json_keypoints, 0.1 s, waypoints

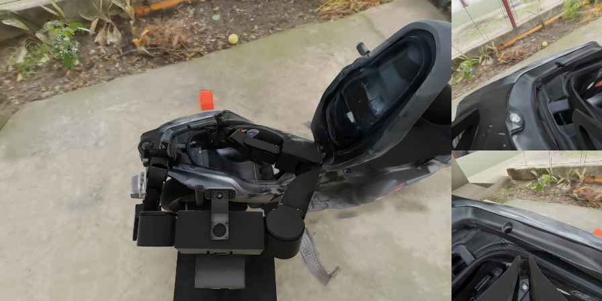R 498 81 996, 52 78 -34, 77 -60 -21, 9. L 376 250 1046, 93 2 -36, -9 -95 -29, 99. Camera -168 -41 2066, 46 3 -89, 3 -100 -2
{"right": {"points": [435.7, -12.5, 1036.7, 487.2, 90.0, 998.7, 509.2, 72.7, 992.6]}, "left": {"points": [263.6, 248.1, 1089.4, 370.0, 193.2, 1029.3, 381.3, 306.7, 1063.6]}}

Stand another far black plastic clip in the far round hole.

{"right": {"points": [443.0, 6.0, 1044.8, 492.6, 109.8, 1008.7, 512.6, 96.2, 1005.1]}}
